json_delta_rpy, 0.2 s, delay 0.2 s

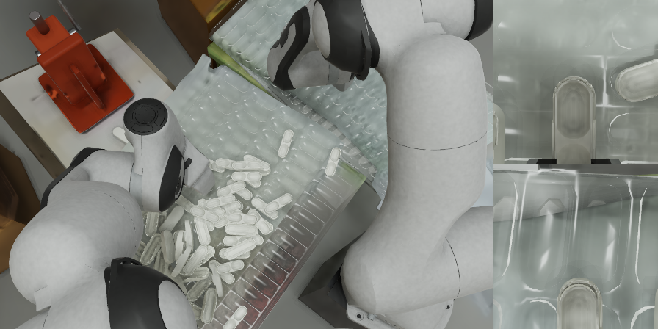R 384 -556 1, 0 -2 -100, 99 -10 0, 32. L 464 -141 95, -1 -2 -100, -100 -3 1, 18. Camera 154 11 1088, 19 -24 -95, -79 -61 0

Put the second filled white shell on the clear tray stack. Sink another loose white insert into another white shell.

{"right": {"position": {"x": 0.0, "y": 0.0, "z": 10.1}, "rotation": {"roll": -0.1, "pitch": -0.1, "yaw": 0.0}, "grip": 0.42}, "left": {"grip": 0.18}}
